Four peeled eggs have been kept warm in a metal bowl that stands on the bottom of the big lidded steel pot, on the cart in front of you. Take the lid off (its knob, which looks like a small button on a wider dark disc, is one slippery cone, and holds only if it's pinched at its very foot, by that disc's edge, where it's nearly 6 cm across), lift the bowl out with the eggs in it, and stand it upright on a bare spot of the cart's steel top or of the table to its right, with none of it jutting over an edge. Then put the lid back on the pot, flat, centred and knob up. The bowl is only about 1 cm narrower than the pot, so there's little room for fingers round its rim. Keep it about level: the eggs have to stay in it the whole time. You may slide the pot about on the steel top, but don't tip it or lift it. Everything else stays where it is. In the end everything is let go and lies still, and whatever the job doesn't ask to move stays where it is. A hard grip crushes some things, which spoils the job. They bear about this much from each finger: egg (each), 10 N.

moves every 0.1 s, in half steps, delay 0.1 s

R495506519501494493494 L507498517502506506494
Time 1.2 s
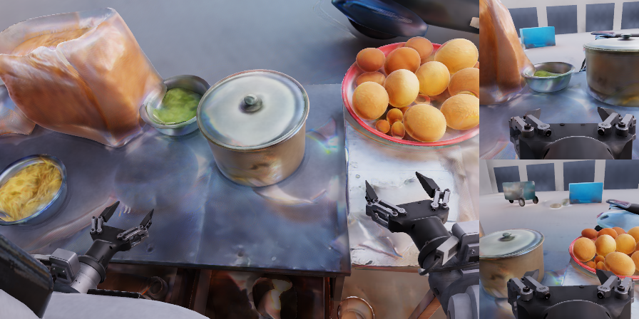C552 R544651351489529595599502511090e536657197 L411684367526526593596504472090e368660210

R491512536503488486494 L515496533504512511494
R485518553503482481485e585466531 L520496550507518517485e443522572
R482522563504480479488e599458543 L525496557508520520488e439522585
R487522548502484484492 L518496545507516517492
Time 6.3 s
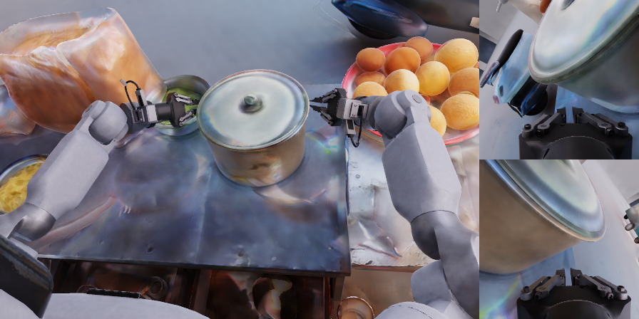C552 R516689440447546571520425563010e553647297 L450688447569547555503574433011e366652320

R474512532 L531512524
R475512519 L527512513
R485506495 L512508493
R492502480 L504502477
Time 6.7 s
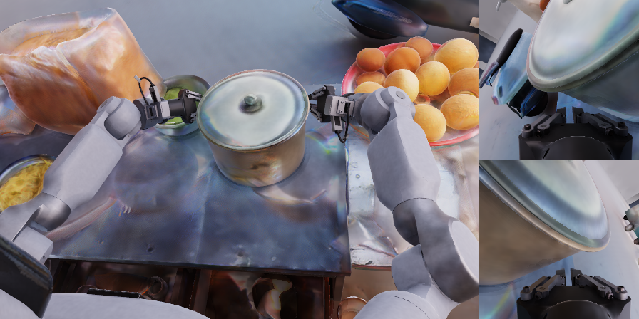C552 R511691445447546571519425563010e549647301 L456690451569547555503574433011e372651324

R497500471 L497502471
R493498471 L502500467
R493496460 L508498454
R493496449 L512498444
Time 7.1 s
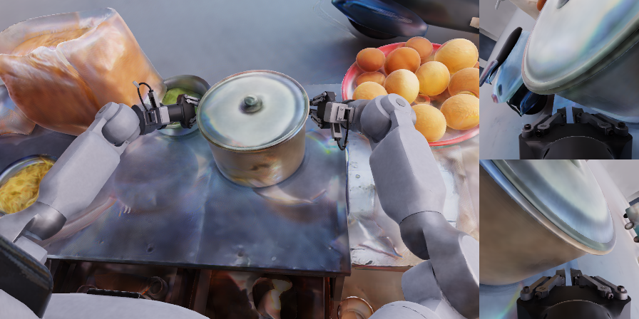C552 R511691439448546572520425563010e552649295 L455690446568547556503574433011e368654320

R495498438 L518498431
R492496432 L517498424
R492496430 L520496421
R492494430 L520494421
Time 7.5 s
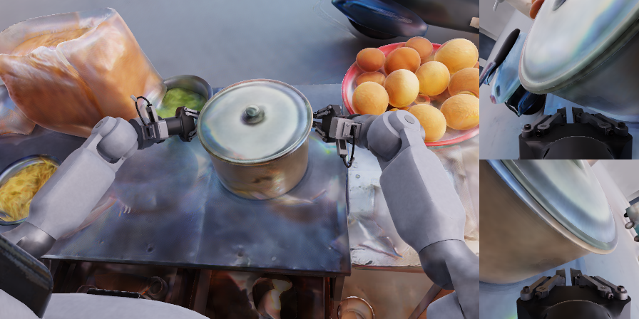C552 R513692427448546572520425563009e558651284 L455691434568548556503574433010e362658311

R492494430 L520494421
R489494429 L520494421
R489496429 L520494421
R488496432 L519494424
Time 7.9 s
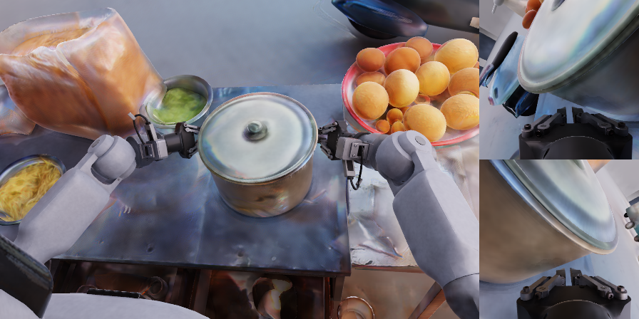C552 R514692414448546572520425563009e565651271 L456691420568548556503574433010e356661302

R487494456 L518494448
R485494463 L516494455
R487492462 L516492455
R486494460 L518494452
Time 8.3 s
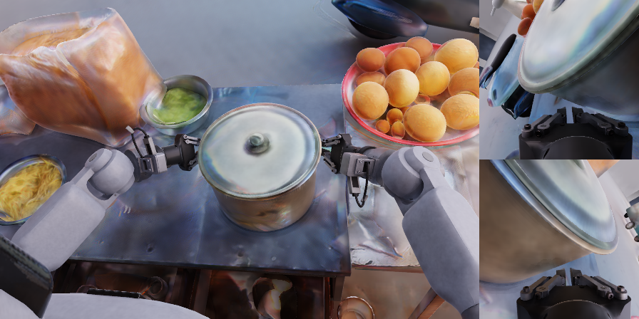C552 R515692405448546572520425563009e568649262 L457691411568548556503574433010e352662296

R487494468 L516492459
R485494474 L515492466
R485494478 L514494471
R486494480 L515494473
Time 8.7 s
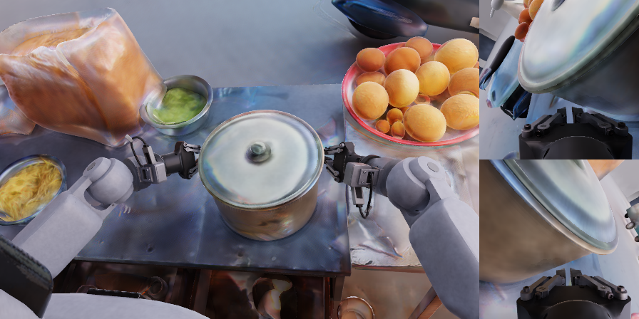C552 R515692399448546572520425563009e571648257 L458691406568548556503574433010e350662293

R486494480 L515494473
R486496480 L515494473
R484496483 L513494473
R484494487 L513494478
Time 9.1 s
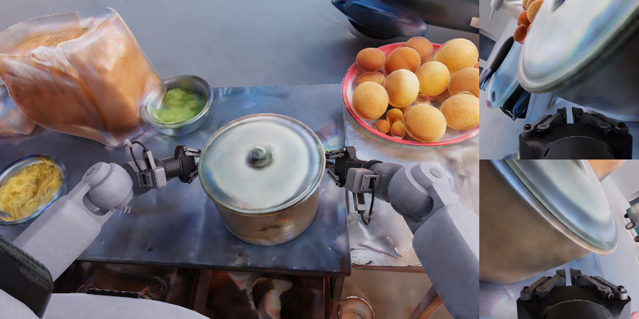C552 R516692396448546572520425563009e572646254 L458691403568548556503574433010e349662291

R484494491 L513494484
R484494493 L513494489
R485494495 L513494489
R483494496 L513494489
R483494496 L513494490
R483494496 L513494490
R483494496 L512494491
R483494496 L512494491
R483494496 L513494490
R483494496 L513494490
R483494496 L512494491
R483494496 L512494491
R483494496 L513494490
R510494494500496500500 L490496496500500500500
R538494492499498498500 L468496502
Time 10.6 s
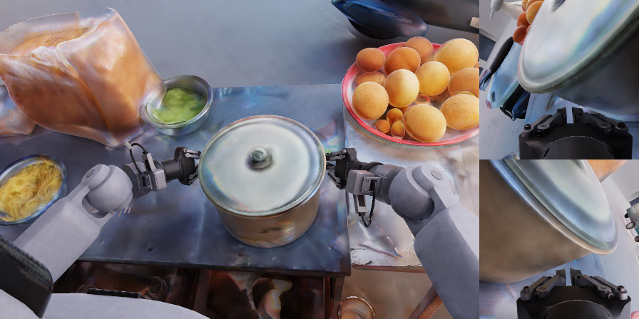C552 R516691395448546572519425563009e573645253 L458691402568548556503574433010e348662290

R556468480496492489500 L447476491500506511500
R561446465492484480500 L429460485497510520500
R546424471492478475500 L435436483501514523500
R526426474490476476500 L441432482501516523500
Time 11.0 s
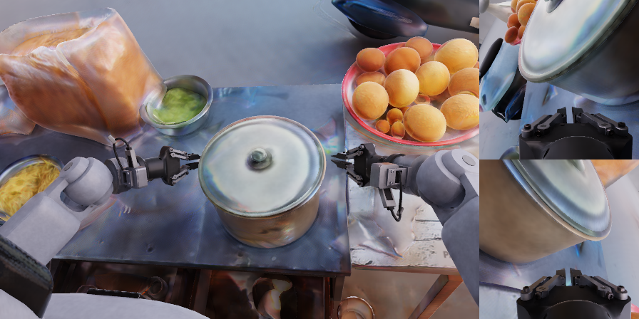C552 R524687390447553566509426567009e577638252 L450688398567553551494573431010e341657290

R504430483490474476511 L452438482500518526507
R496438491492474473511 L459442488500518528507
R487438494492474473515 L463444487500520528509
R483440496490476476509 L464446484499520530506
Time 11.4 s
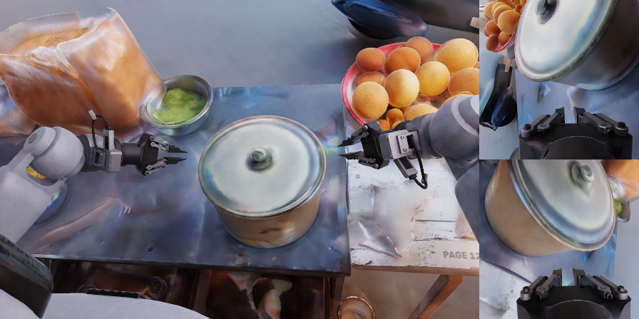C552 R528674385447569550482433572018e580631259 L440677393562567541471568433015e334646296

R480442497492476475512 L463444487499518530507
R475448497492474475508 L466442485500520528505
R464456497490474476512e494450576 L464444486500520528507
R461462498490474474508e506402569 L463446487498518529505e492432546
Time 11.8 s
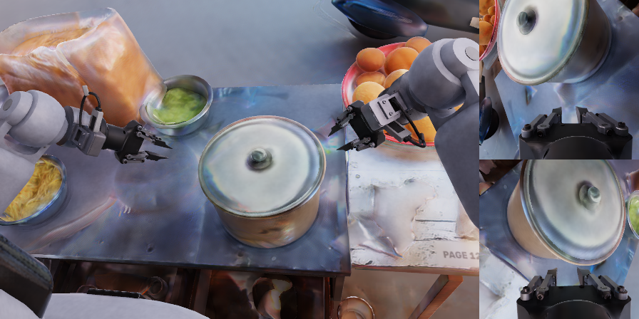C552 R523663382454583533454446571034e577626276 L432666387550581529444556439024e333635306

R455472494489474472510 L465446488498518529507e492424544
R454478492489476472507 L460448490498518529505
R437486493487476473509e479384571 L469458493500514522506
R435492494489476472506e465386574 L479466496500510515500e483418517
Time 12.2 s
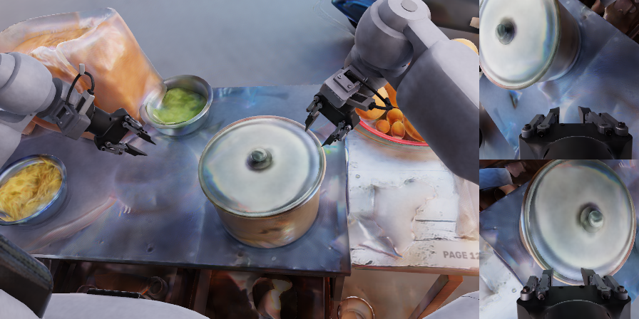C552 R512658381466592518433463564046e577607289 L425657383537591521426542448031e333623314

R458496497493484483500 L482482498500504511500e483430507
R458500497493486483507 L488490507
R447502495490482480506e448426559 L494500502
R443498497493482483500 L496498501e490470496
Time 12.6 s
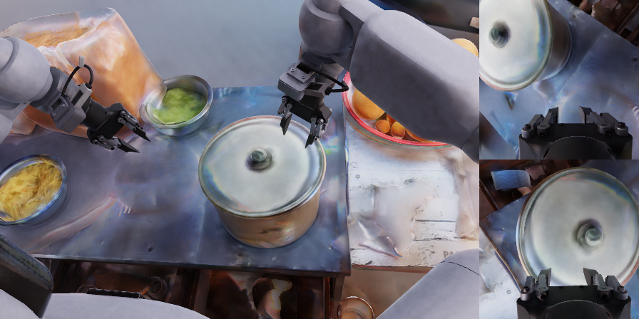C552 R502657379478597508421477556053e570591301 L423653382532593520421537451034e331613316

R464500501496488484506 L497498503e487462494
R464502497494488485505 L493498505
R460500497493488488500e449446535
R471498498496492491500
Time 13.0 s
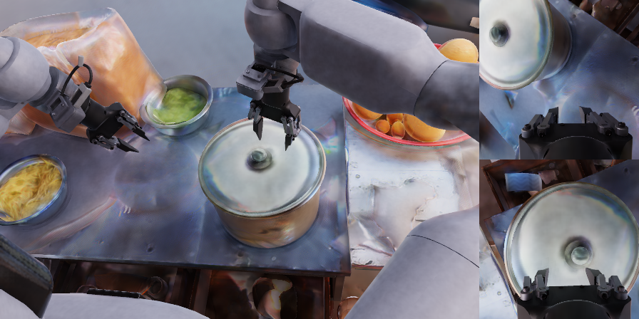C552 R493658379487599503414488549060e560581310 L423653383531593520422537450034e330609316

R484500502497494493500 Le490458496
R482500498498494494500e470462512 Le487452494
R485500500498496494500e470456510 L494500500
R487498501498496494500
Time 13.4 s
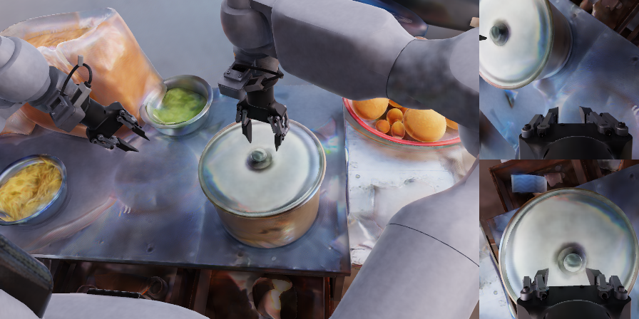C552 R488658378493600499410494544060e553573315 L423653383531593521422538450034e328604315

R487500501499496496500
R485500500499496496500e471464507 Le494464496
R484500498498496494500e464452506 Le494460496
R494496500 L496500501
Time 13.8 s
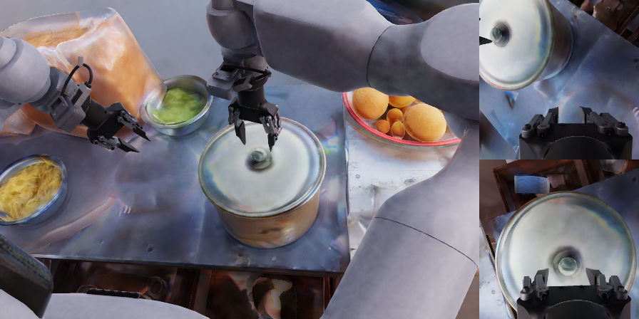C552 R485658378495600497409497542060e548568316 L423653383532593520422538450034e328602315

hold
Re495488498
Re495490498
hold
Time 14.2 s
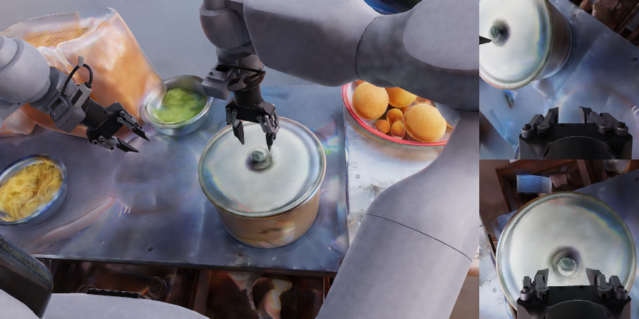C552 R484657378498600497409499541060e545564317 L423653383531593520422537450034e327600314

hold
hold
hold
hold
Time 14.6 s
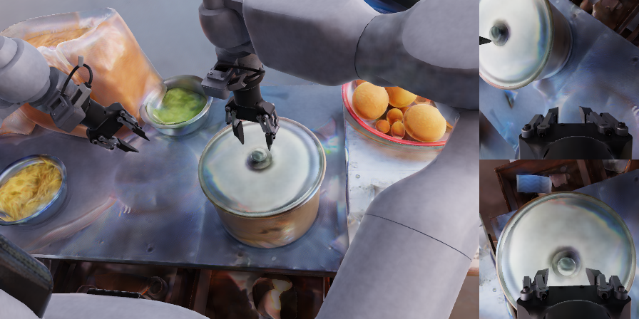C552 R484657378498600497409499541060e545564317 L423653383532593520422538450034e327600314

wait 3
R501514504500500500509
R502528506501502502509
R503536503498502501506
R504534500e481478501
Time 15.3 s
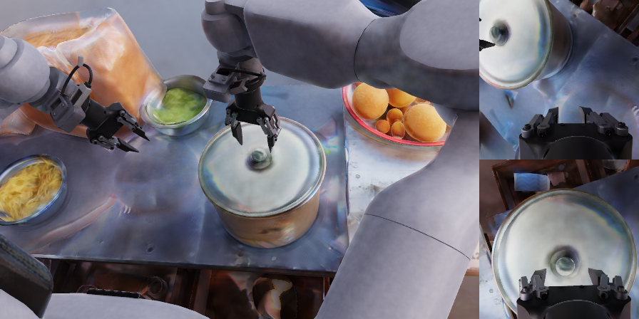C552 R484660379497600497409498541068e544564317 L423653383532593520422538450034e327599314

R505528502e476468499
R512516502
R506514500
R500514500e487484499
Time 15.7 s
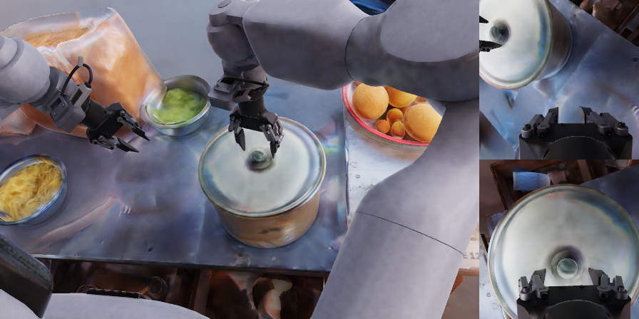C552 R485665379497600497409499542068e541561318 L423653383532593520422538450034e327599314

R499518498e483482500
R504510500
R504510499
R499514498
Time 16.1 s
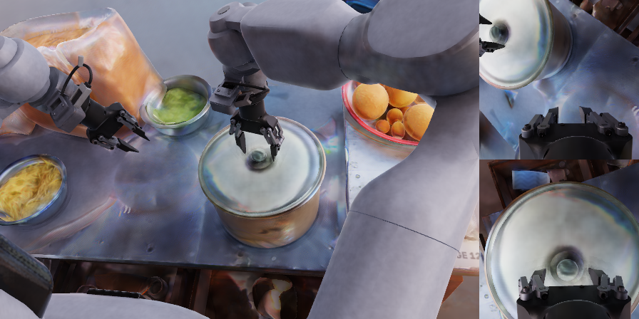C552 R485668379497600497409499542068e539560318 L423653383532593520422538450034e327599314

R501512497
R501508497500500500460e491488499
R501506497500500500460e491488499
R500500500500500500460
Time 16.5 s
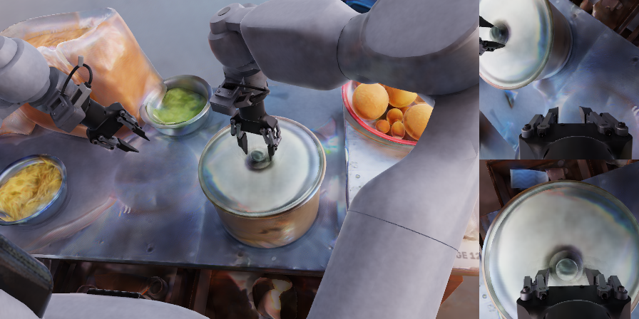C552 R485668380497600497409498542057e539559318 L423653383532593520422538450034e327599314

R500500500500500500460
R500502500500500500460
R500502500500500500460
R500484500
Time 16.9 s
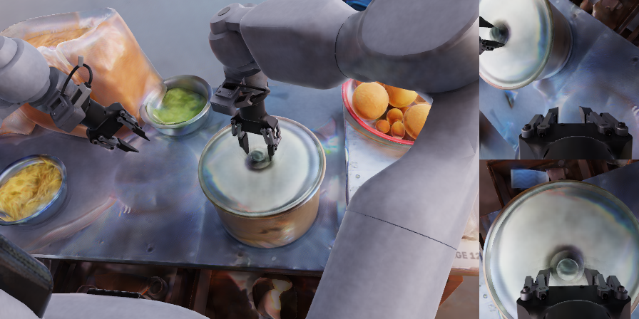C552 R485668380497600497409498542055e538558318 L423653383532593520422538450034e327599314

R500468500
R514454499500504500490
R527450498502506499490 Le497480499
R553468492502512499490 Le497476497
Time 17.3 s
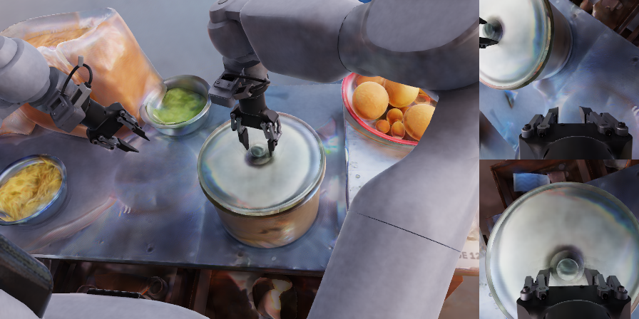C552 R486662379497600497410499543055e539555315 L423653383532593520422538450034e327599314

R565486485501518502490e534476461 L496500501
R564498483500516500490e527478466
R563496486499516498490 L510502498499502503500
R567498484500518500490 L520504496498504505500
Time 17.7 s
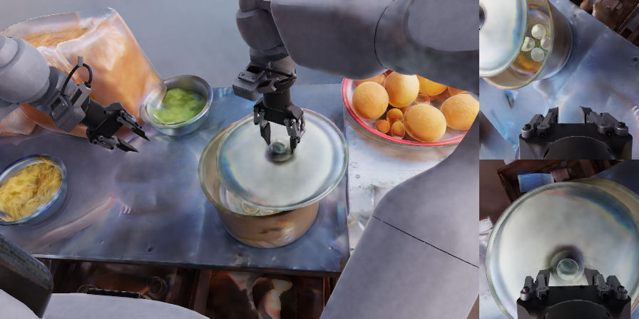C552 R498659376496600498415498552055e545552309 L423653383531593520422537450034e327597314

R575498483500518500490 L528504495498506505500e521470526
R545498489500510500490 L517502500e512466515
R543498489500510500490 L523504499499504507500
R557496486502516499490e522488468 L539508495496508510500
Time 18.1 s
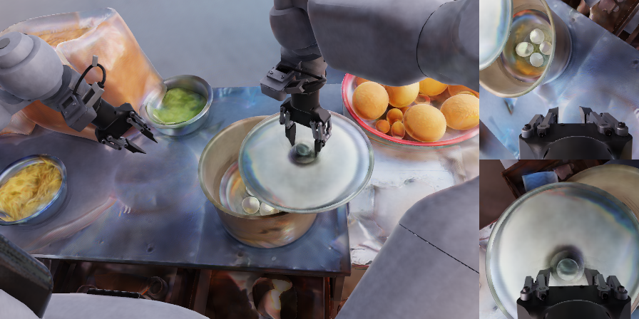C552 R510659374496600498421498561055e552551303 L427654382529594518419534452034e331594319

R575498483502520499490e527488459 L553508492494512511500
R543496489500510500490 L528504500497506508500
R543498489500510500490 L530504499499504507500e532458526
R557496486500516500490 L542508496497506510500e546448535
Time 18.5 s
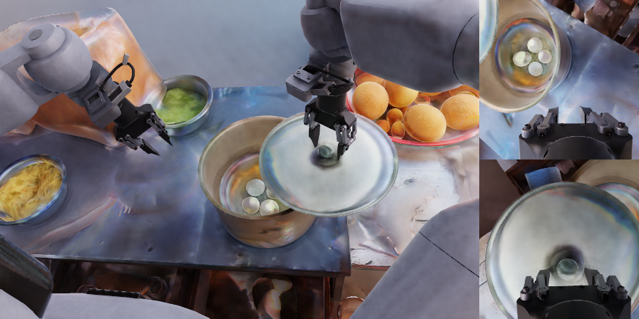C552 R521659371496600498427498568055e557550297 L435656380524596513414527456034e339591327

R577498482500520500490 L551508493496512512500
R546498490500510500490 L527506498497506508500
R544498491500510500490e507490480 L530504499497506508500
R558496488500516500490e510490472 L540506497496508512500e561450529
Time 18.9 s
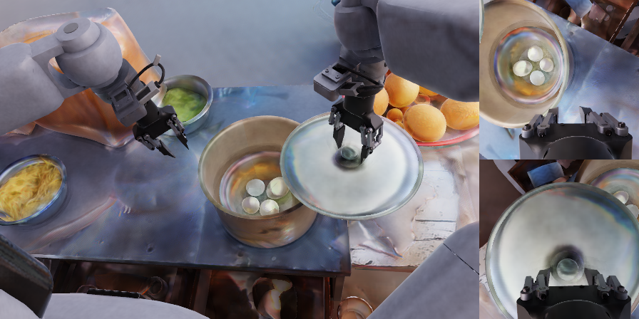C552 R532659368495600498434498575055e562551291 L443657379519598509410521461034e348585333

R576496485501520497490 L553508494496510512500e576438534
R546498490502512499490 L523504504499506509500
R544498491500510500490 L529506503498506512500
R558496488500514500490 L547508499497508514500e581456524
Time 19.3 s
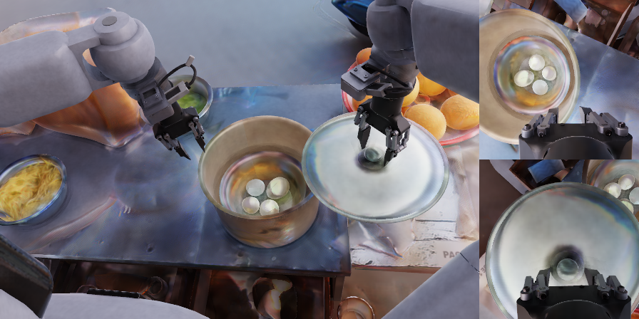C552 R543659366496600499442498581055e564550286 L452659377512599505407513466034e360578339

R563498486500516500490 L552508495496510512500e583448519
R544498491500512500490e502490484 L535506506498508512500
R528496495500508500490e494484491 L530504505498506512500
R525496497502506499490 L529504502497506510500e562462503
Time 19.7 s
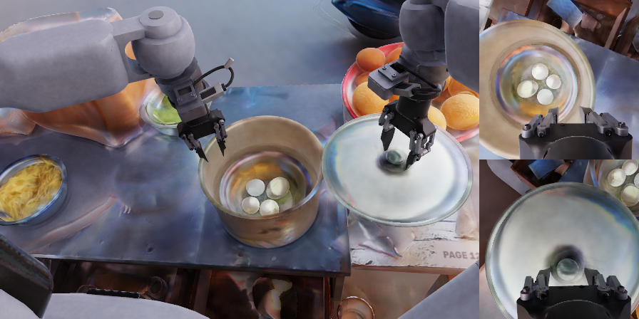C552 R552659363495600499449499586055e567551282 L462660375505600501404505472034e374573343

R519498499 L522506502499504507500e553456498
R514498499500504500490 L509500512503502507500
R506498500e488484503 L508500510
Re484480504 L507500508500500504500
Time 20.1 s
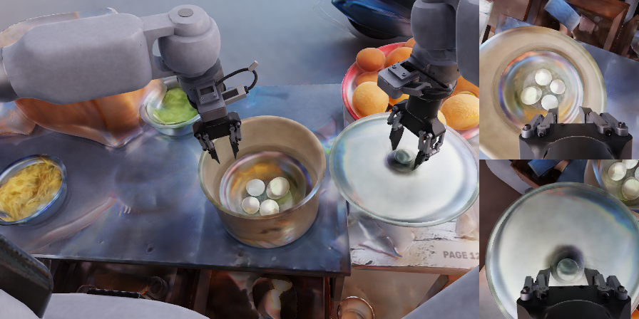C552 R555659363495600499452498588055e567550281 L468662374500600499403500476034e384568343

R503496501 L507500506500502504500e534466493
L509502505500502504500e535462490
L503498512502500506500
L502498510
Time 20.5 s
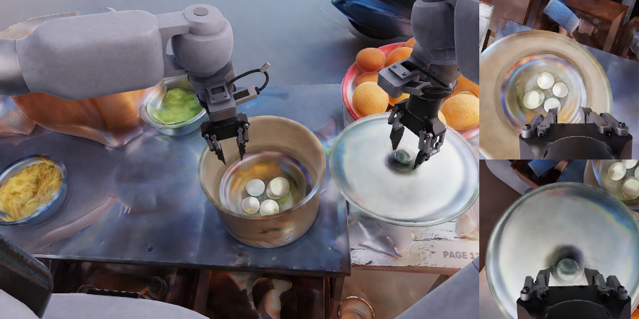C552 R555659363495600499452498588055e565548282 L470662373498600497402498478034e389565343

Re490488502 L497498508
Re490488502 L495498509e509482494
L493498509e508482493
L491496510
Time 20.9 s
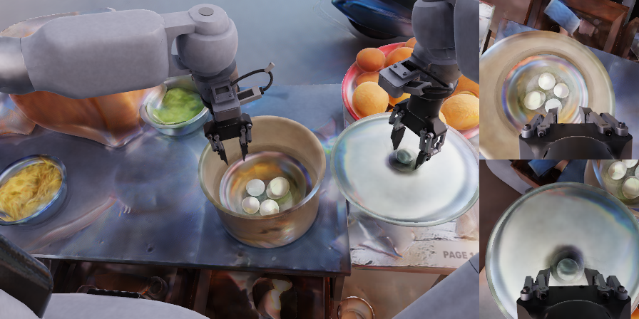C552 R556659363496600499452499588055e564547282 L471663373498600497402497478034e392564343

L493496509
L493496509
L496496506
L497498503
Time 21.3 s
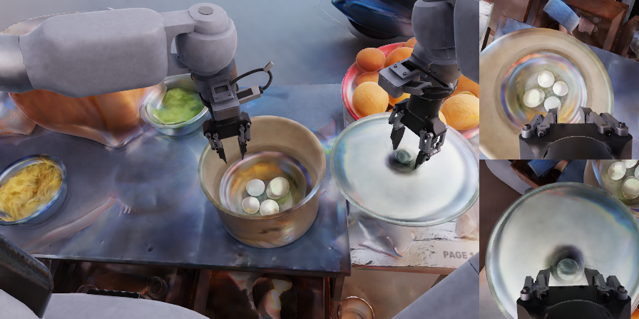C552 R556659363495600499452498588055e564547282 L471662374497600498403497478034e392563342

hold
hold
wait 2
L494518500500502504500
L489536500499504509500
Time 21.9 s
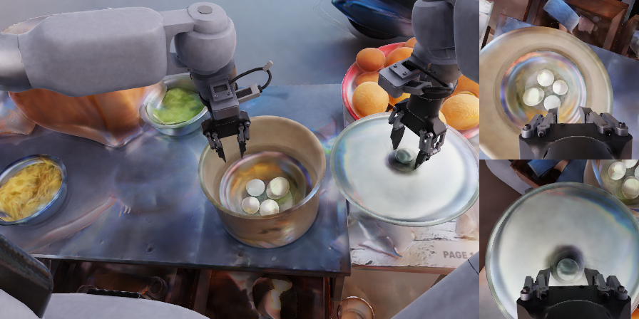C552 R556659363495600499452498588055e564547282 L470662375497600498403497478034e392563342

L482558498496504512500
L477570496495504515500
L482554498498502512500
L481554497498502512500
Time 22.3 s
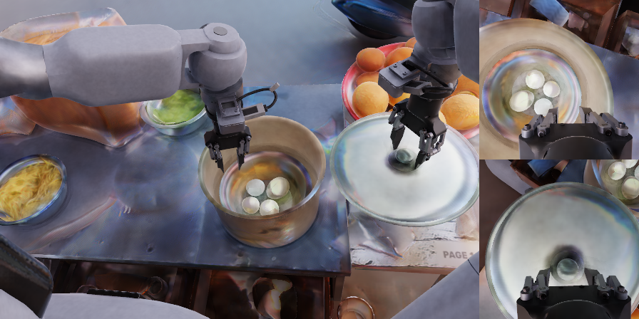C552 R556659363495600499452498588055e564547282 L467673374489599497403488481034e397567344

L476562499498502516500
L481548497496500512500
L483544496496500512500
L478552498498500516500
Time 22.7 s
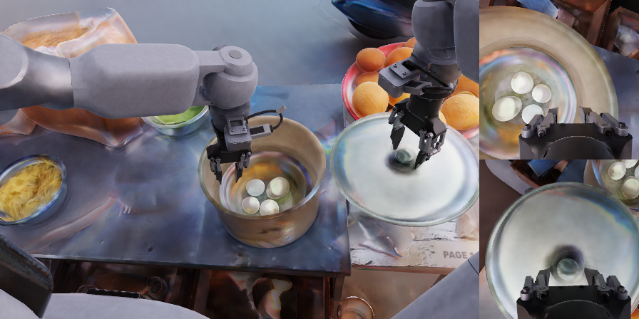C552 R556659363495600499452498588055e564547282 L464682373481598495404481482034e401572345

L476558493496500512500
L477546496
L483536500
L487534499
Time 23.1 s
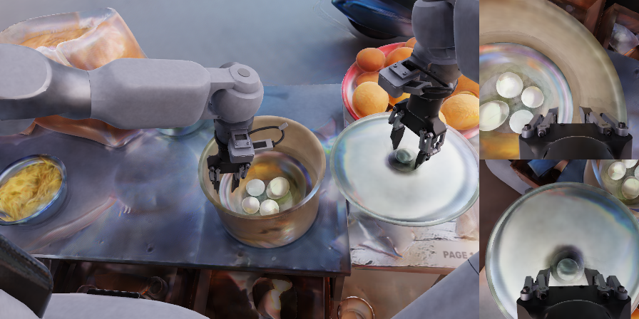C552 R556659363495600499452498588055e564547282 L460692373474596494405474482034e405577346

L492532497
L495528498
L497526499
L497526499
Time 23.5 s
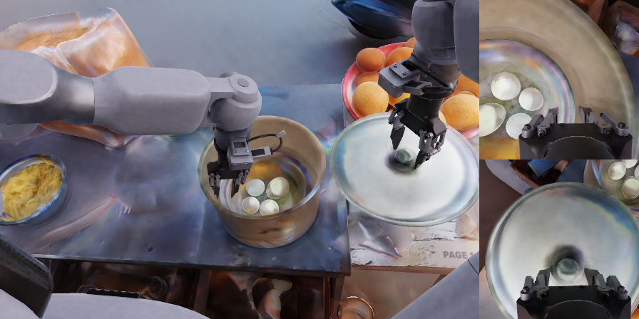C552 R556659363495600499452498588055e564547282 L459696373475597494405474482034e405580347

L497526499
L497522499
L497518499
L497518499
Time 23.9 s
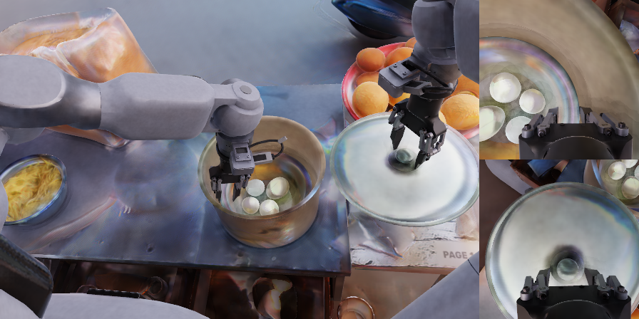C552 R556659363495600499452498588055e564547282 L459701373475597494405474482034e406583347

L497518499e497524503
L497518499e495526504
L499512496500500500466
L497506497500500500466
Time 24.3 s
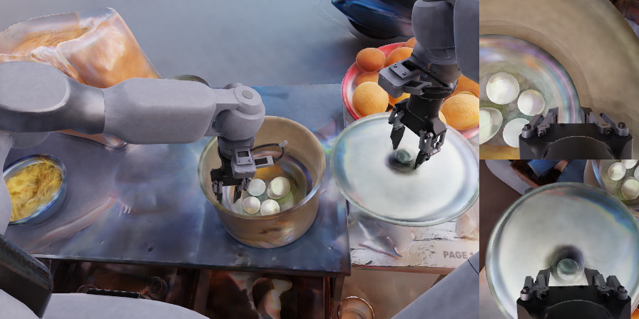C552 R556659363495600499452498588055e564547282 L459703373474596494405473482032e406586348

L499506498500500500470
L499506498500500500470
L499506498500500500470
L499506498
L499506498
L499506498
L499506498
L499506498
L499506498
L499506498
L499506498
L499506498
L499506498
L497500499
L498494501
L498492501
L497492499
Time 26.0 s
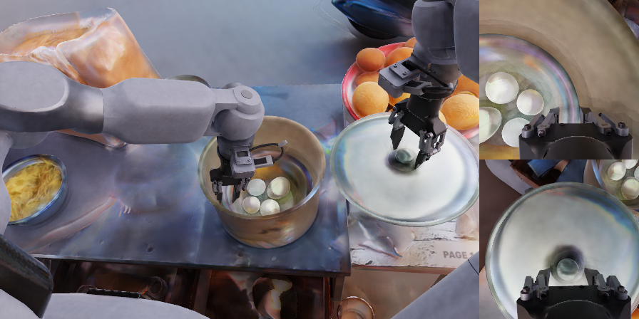C552 R556659363495600499452498588055e564547282 L459703373474596494405473482030e405585348

L497492499
L497492499
L497492499
L497492497
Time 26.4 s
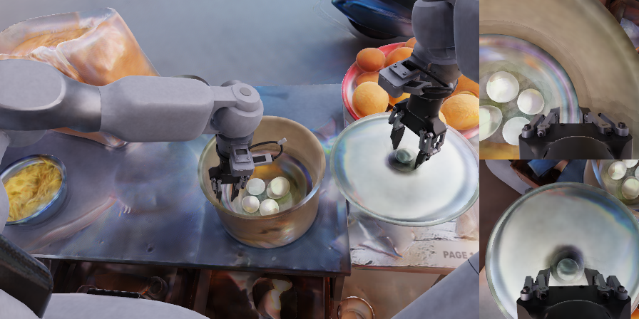C552 R556659363495600499452498588055e564547282 L459701373474596494405474482029e405584348

L497490497
L497490497
L497490499
L496490500
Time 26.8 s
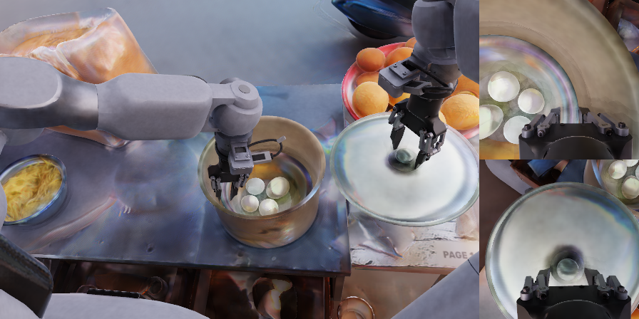C552 R556659363495600499452498588055e564547282 L459700373474596494405474482027e404583348

L496490500499498498490
L497490499500498496490
L497488499502500495490
L499488498
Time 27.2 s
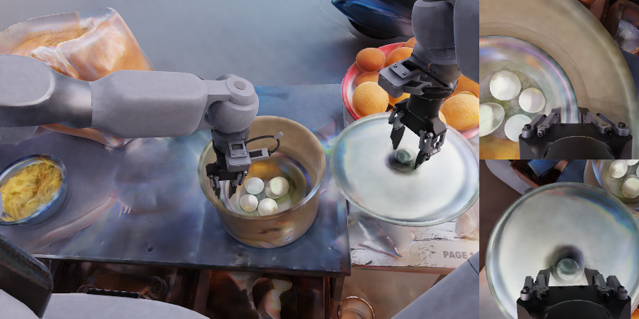C552 R556659363495600499452498588055e564547282 L458698373476597494405476482025e402582348

L499488498500500496490
L500488500501500493490
L500486500501500493490
L500486500501500493490
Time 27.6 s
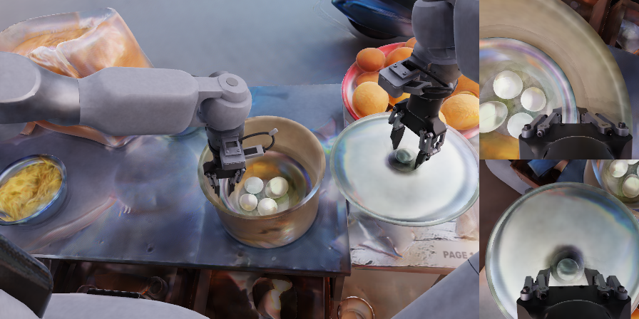C552 R556659363495600499452498588055e564547282 L459695373480598495404480482022e398580347

L502486499503500490490
L500484500504500488490
L502482499504500488490
L503480501504500488482
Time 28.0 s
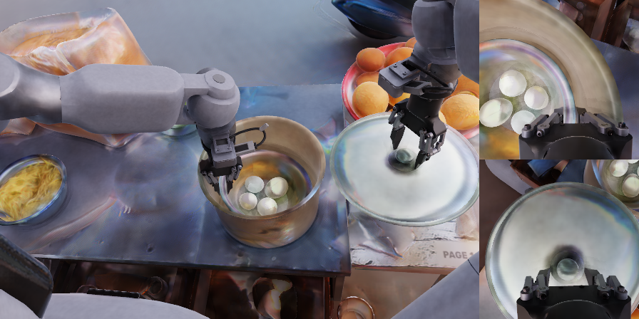C552 R556659363495600499452498588055e564547282 L459693373488599497403488481018e392578347

L506480500502500484483
L506480500504500483484
L507482501504500479486
L511480500506500476487e434510490
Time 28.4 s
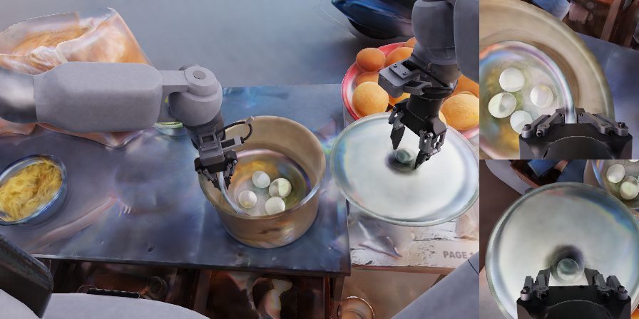C552 R556659363495600499452498588055e564547282 L461689374500600499402500481014e383576345

L512478502506500472487e421518486
L518480497506502465488
L515480494504502466490
L512480493505500470490
